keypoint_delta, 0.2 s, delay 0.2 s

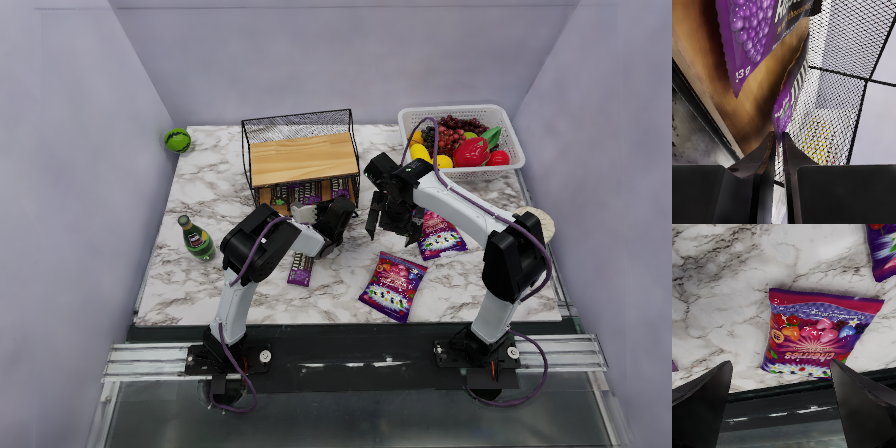R 140 832 449, 3 99 16, 97 1 -23, 80. L 14 915 624, -7 40 91, -1 -92 40, 6. Camera 954, 0 86 51, 100 0 0

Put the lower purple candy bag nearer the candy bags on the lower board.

R500500500496500501505500499 L503497495503507498503497502
